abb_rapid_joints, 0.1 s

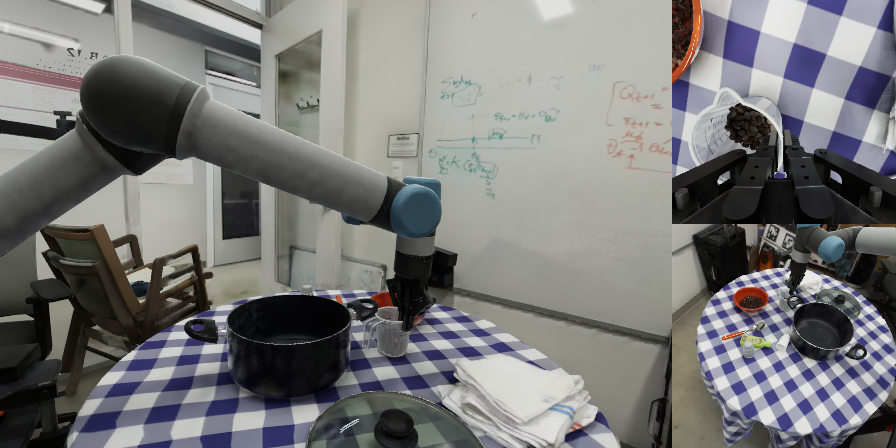R joints -194 -37 57 -109 -85 -15, 814 -50 84, 0 9 -100, 1 -100 -9, 4. Camera 348 -548 369, 50 86 -12, 87 -50 2
MoveAbsJ [-194.5,-37.1,57.0,-108.5,-85.1,-15.2], vmax, fine, tool0;
g_MoveTo 4.1;

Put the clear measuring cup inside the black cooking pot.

MoveAbsJ [-194.5,-36.1,54.6,-106.9,-85.2,-17.8], vmax, fine, tool0;
g_MoveTo 0.0;
